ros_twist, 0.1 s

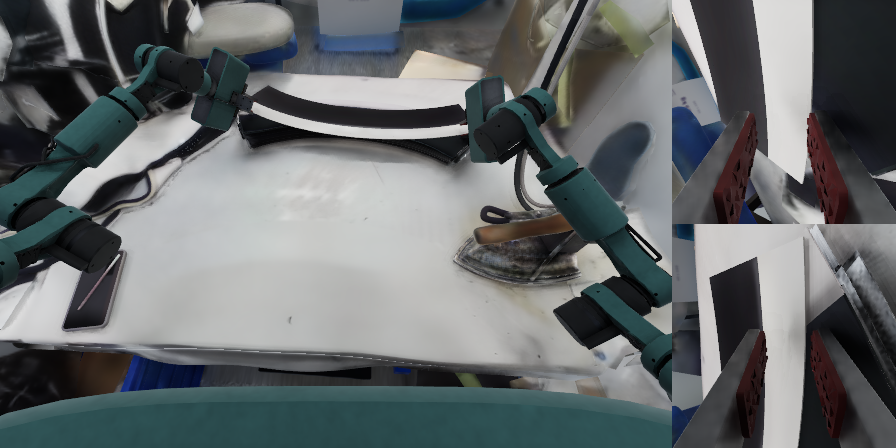R 741 -289 94, 67 -1 -74, -74 -15 -66, 20. L 834 224 98, 58 -32 -75, -62 43 -66, 21. Base. Head 0 58. Camera 162 0 607, 53 2 -85, 0 -100 -2

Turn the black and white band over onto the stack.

right_twist: {linear: {x: -0.029, y: 0.003, z: 0.047}, angular: {x: 0.01, y: -0.02, z: 0.01}}
right_gripper: {position: 0.020}
left_twist: {linear: {x: -0.026, y: 0.000, z: 0.050}, angular: {x: -0.04, y: 0.01, z: -0.01}}
left_gripper: {position: 0.020}
cmd_vel: {linear: {x: 0.000, y: 0.000}, angular: {z: 0.00}}
head: {pan: 0.00, tilt: 0.00}
